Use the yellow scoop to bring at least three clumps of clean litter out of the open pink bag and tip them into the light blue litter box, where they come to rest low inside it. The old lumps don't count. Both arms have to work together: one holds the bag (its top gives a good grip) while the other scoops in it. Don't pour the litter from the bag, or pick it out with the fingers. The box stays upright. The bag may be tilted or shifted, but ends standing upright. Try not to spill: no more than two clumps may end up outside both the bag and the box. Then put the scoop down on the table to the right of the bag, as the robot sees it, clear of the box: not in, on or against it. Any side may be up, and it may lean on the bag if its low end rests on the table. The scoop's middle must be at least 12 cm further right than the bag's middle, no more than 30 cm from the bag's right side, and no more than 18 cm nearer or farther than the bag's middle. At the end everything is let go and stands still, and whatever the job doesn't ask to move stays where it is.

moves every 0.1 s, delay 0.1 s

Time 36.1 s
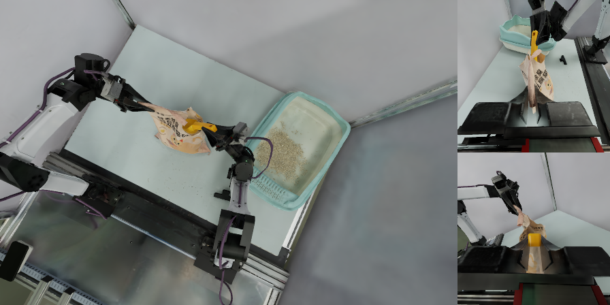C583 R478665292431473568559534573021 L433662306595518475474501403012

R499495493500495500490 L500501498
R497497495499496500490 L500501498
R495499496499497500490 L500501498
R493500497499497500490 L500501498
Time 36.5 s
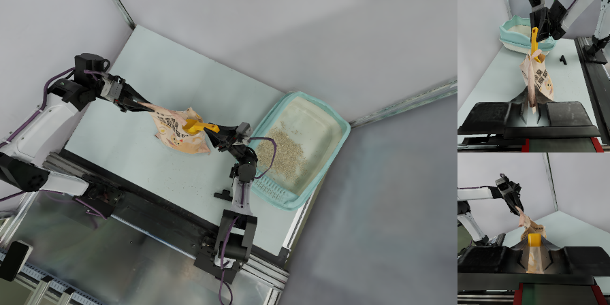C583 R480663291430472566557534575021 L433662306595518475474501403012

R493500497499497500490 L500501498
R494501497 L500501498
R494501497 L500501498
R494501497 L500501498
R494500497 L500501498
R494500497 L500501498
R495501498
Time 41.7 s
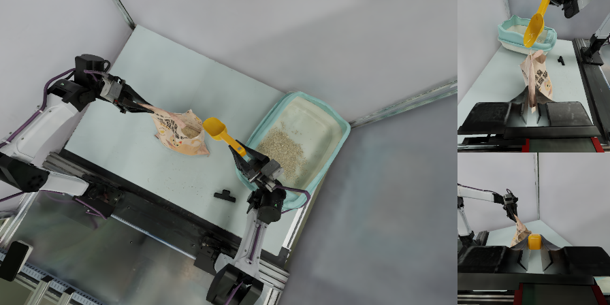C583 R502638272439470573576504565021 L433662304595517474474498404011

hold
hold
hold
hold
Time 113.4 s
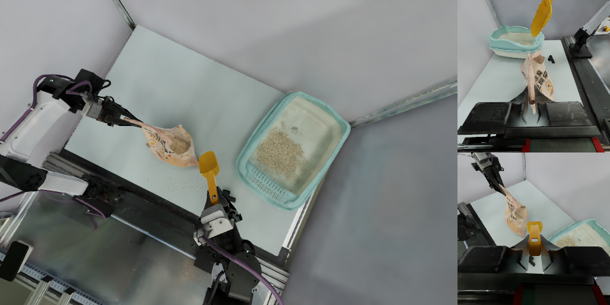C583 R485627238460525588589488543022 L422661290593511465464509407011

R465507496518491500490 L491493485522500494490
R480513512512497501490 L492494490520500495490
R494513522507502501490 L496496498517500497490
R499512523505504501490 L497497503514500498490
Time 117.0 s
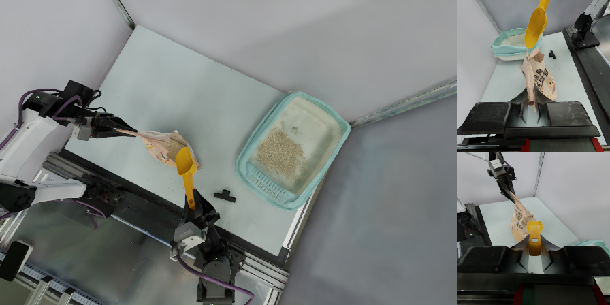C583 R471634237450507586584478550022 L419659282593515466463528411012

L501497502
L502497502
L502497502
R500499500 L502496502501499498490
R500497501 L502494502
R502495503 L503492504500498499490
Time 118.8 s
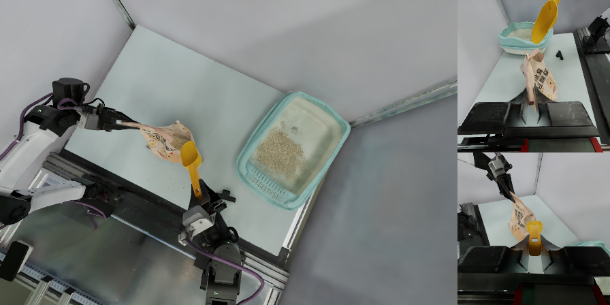C583 R476632243449511585583481552022 L421660289596516478475520405012

R501510501 L505493493504502497490
R501510501 L505493492504502497490
R501508501 L504493493504502498490
R501503501 L503494495503502498490
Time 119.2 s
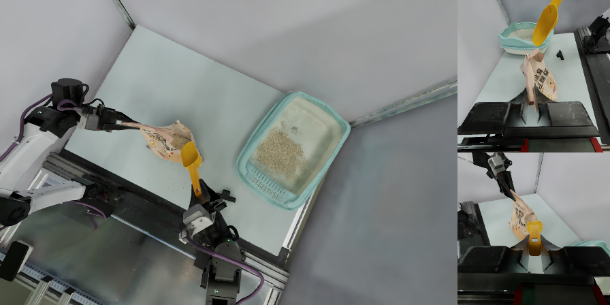C583 R476634243448513585583481553022 L421660289596516478475521406012

L502496497
L500497498
L500497498
L499497498
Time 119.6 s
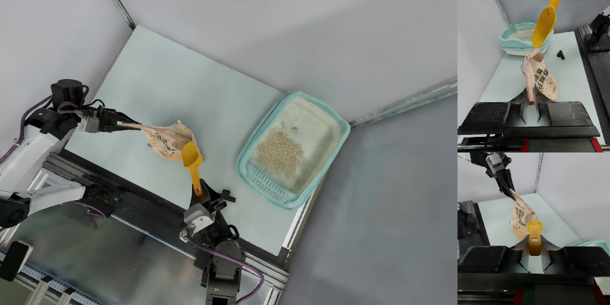C583 R476634244448513585583481553022 L422660288596516478474524406012

L499497498
L499497498
L500497497
L500497497
L500497497
L500497497
L500497497
R501499500500498500490 L499498495500501499490
R503498500500497500490 L499499494501501499490
R505497501500494501490 L498500490504501498490
R505495501501492500490 L497501487505501498490
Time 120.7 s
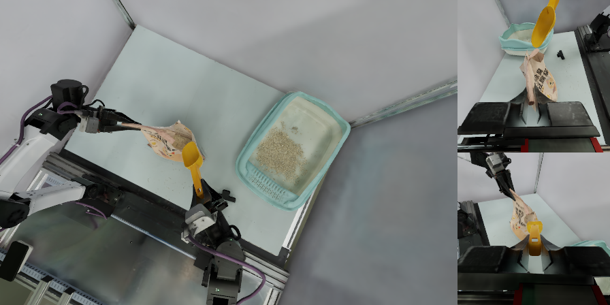C583 R477634243448512584582481554022 L422659288596516478474525406012

R504495500501490500490 L497502485507500498490
R502495501502489500490 L497503485508500498490
R500494499503490500490 L498504488507500499490
R498493498504491500490 L499505492506500499490
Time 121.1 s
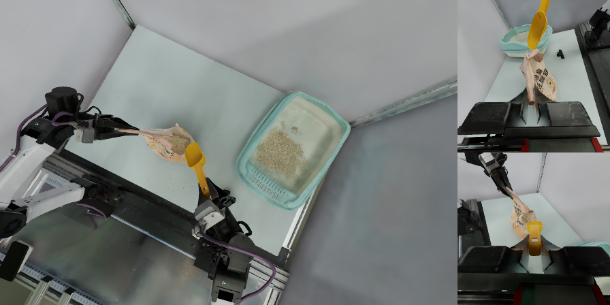C583 R480636245443513581579483558022 L420659283597515479475532409012

R497492498503493499490 L501506497
R496492497503495499490 L501506500
R496494498502496499490 L502506502
R498493499 L502506503
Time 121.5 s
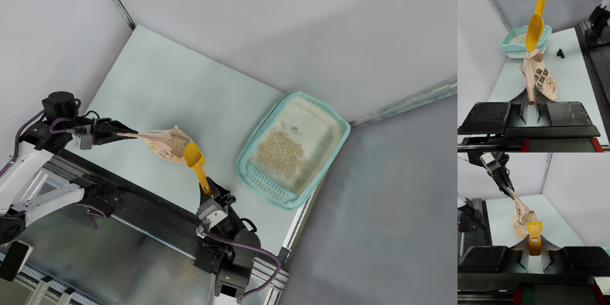C583 R480636245439512578576482563022 L420658281597514479475536410012

R499494499 L502506503
R499494500 L502506503
R499494500 L502506503
R499495500 L501506503
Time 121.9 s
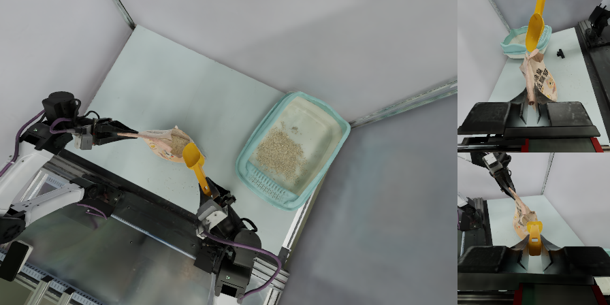C583 R480635245437511577575482564022 L420658281597514479475536410012

R499498499 L501506503
L500506503
R499502500 L500506502
R500502500 L500506502
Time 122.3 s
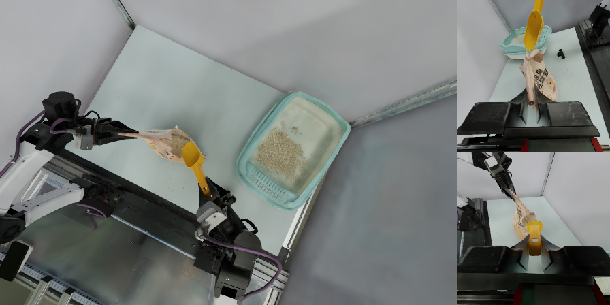C583 R480634245437511577575480564022 L420658281597514478475537411012

R499502500 L500506502
R499502500 L500506502
R499502499 L500506502
L500506502
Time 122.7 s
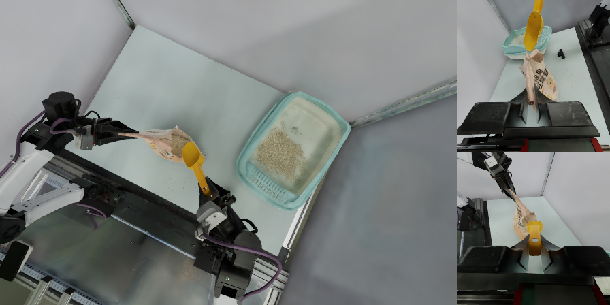C583 R480634245437511577575480564022 L420658281597514478475537411012

L500505502498498502490
L500505502
L500505501
L500505501
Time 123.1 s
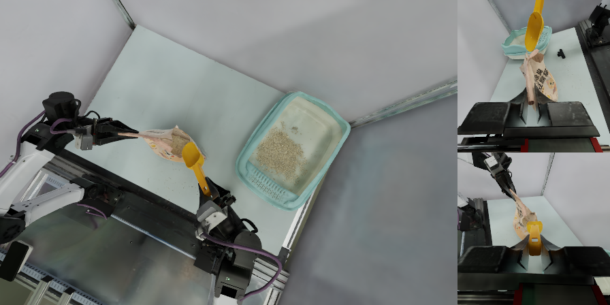C583 R480634244437511577575481564022 L421658281597513478475538411012

L499505501498499502490
L499505501498499502490
L499505500498499502490
L499505501498499502490
L499505500
L499504500
L499504500
L499504500
L499504500
L499504500
R499505505500498500490 L499504501
R497508509500495500490 L499504500
R494514516500491499490 L499504500
R491517522501486498490 L499504500
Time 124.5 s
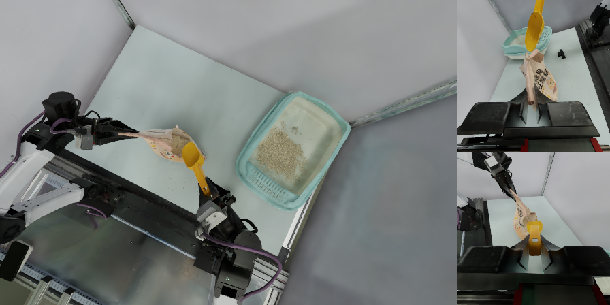C583 R480635245437511577574481564022 L421658281597513478475538411012

R488520525502483498490 L499504500
R486518524504482497490 L499504500
R485511521506481497490 L499504501
R485508518507481497490 L499504500
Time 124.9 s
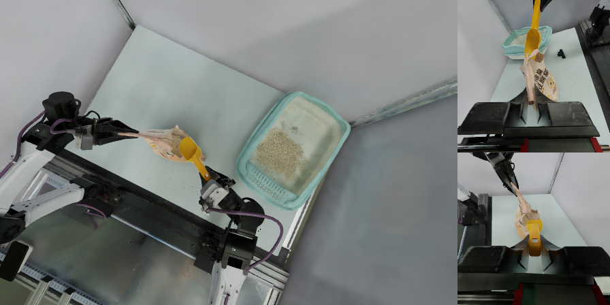C583 R478643253428514568566484573022 L421658281597513478475538411012

R485510520505482497490 L499504501
R485512520504482498490 L499504500
R484514520499487502490 L499504500
R485516520493492505490 L499504500
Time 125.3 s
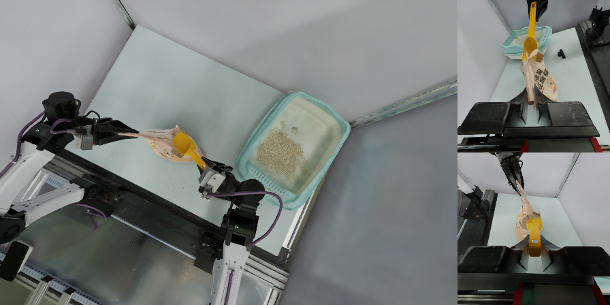C583 R475647260419514557554480582022 L421658281597513478475538411012

R487519520486498510490 L499504500
R490520521479502514490 L499504500
R492516521475507514490 L499504500
R492512520473511512490 L499504501
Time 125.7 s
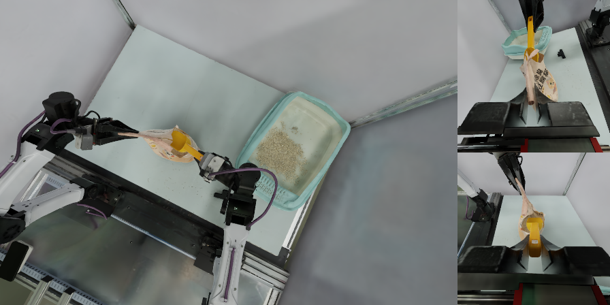C583 R472654266416514553553495585021 L421658281597513478475538411012

R489508518472513510490 L499504500
R488505518471515508490 L499504500
R489508516469517505490 L499504500
R490512515467519503490 L499504500
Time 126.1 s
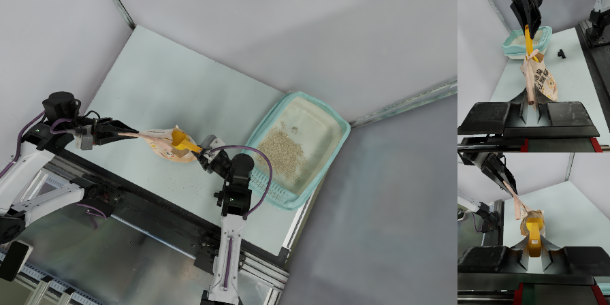C583 R469657271421521558561520576021 L421658281597513478475538411012

R491515513467520501490 L499504500
R492516511468521500490 L499504500
R493515507471522499490 L499504500
R492513504475522498490 L499504500
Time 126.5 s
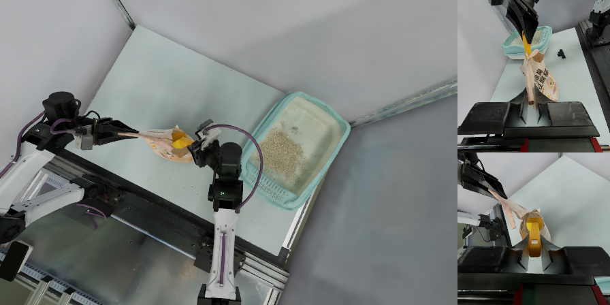C583 R466659275431537562573538557022 L421658281597513478475538411012

R491510502478522498490 L499504500
R491506502480522497490 L499504500
R492506503483520498490 L499504500
R494507503486519498490 L499504500
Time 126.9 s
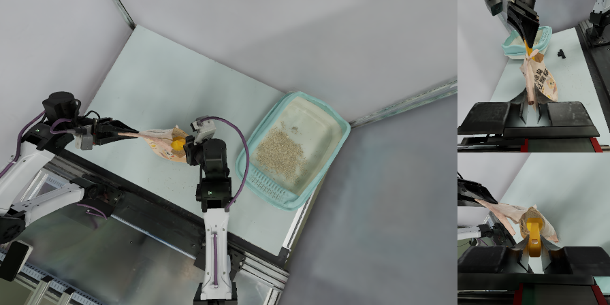C583 R463661275445552565582545534022 L421658281597513478475538411012

R496511500493514499490 L499504500
R497512499498511499490 L499504501
R498510499502507500490 L499504500
R498505498505505500490 L499504500
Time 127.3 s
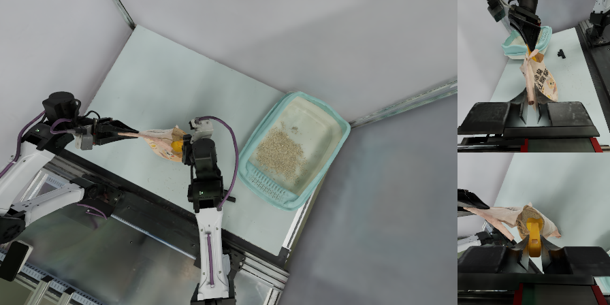C583 R461666274454560566587546520022 L421658281597513478475538411013

R497498500506503500490 L499504500
R498497502505502500490 L499504501
R498497504504501500490 L499504500
R498497504504501500490 L499504500
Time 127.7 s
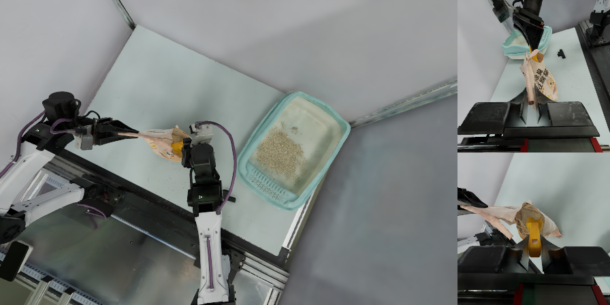C583 R461667273455558568587546519021 L421658281597513478475538411013

R498497504504501500490 L499504500
R498497503503501500490 L499504501
R498498502 L499504500
R499498501 L499504500
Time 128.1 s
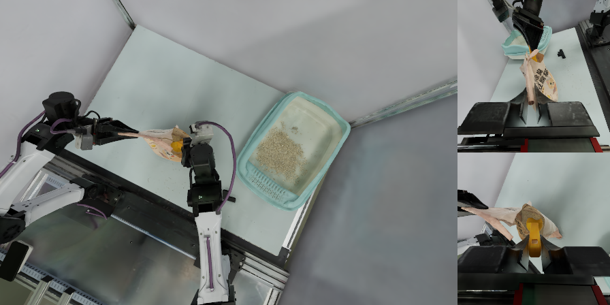C583 R461666274455557569587545519021 L421658281597513478475538411013

R500498501 L499504500
L499504500
L499504500
L499504500
